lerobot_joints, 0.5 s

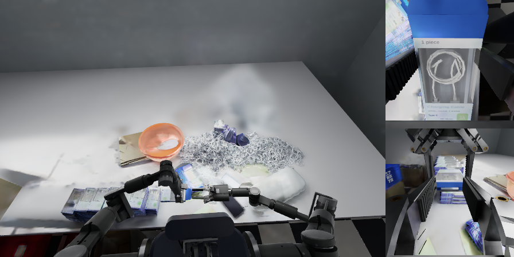R joints -59 52 22 -96 143 30 -104, 384 -7 213, 8 99 -11, 100 -9 -1, 37. L joints -135 -92 158 -107 -48 109 6, 390 62 183, -1 -17 -99, -100 7 0, 69. Camera -88 20 1280, 67 -3 -74, -6 -100 -1
{"right_j1.pos": -58.9, "right_j2.pos": 52.2, "right_j3.pos": 21.7, "right_j4.pos": -96.0, "right_j5.pos": 142.9, "right_j6.pos": 30.5, "right_j7.pos": -103.9, "right_grip.pos": 50, "left_j1.pos": -134.9, "left_j2.pos": -92.1, "left_j3.pos": 158.0, "left_j4.pos": -107.2, "left_j5.pos": -48.2, "left_j6.pos": 109.3, "left_j7.pos": 5.8, "left_grip.pos": 92}

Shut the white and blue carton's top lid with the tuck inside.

{"right_j1.pos": -59.9, "right_j2.pos": 52.3, "right_j3.pos": 22.1, "right_j4.pos": -95.4, "right_j5.pos": 143.1, "right_j6.pos": 31.0, "right_j7.pos": -105.0, "right_grip.pos": 49, "left_j1.pos": -134.6, "left_j2.pos": -92.4, "left_j3.pos": 158.0, "left_j4.pos": -107.2, "left_j5.pos": -48.3, "left_j6.pos": 109.1, "left_j7.pos": 5.7, "left_grip.pos": 84}
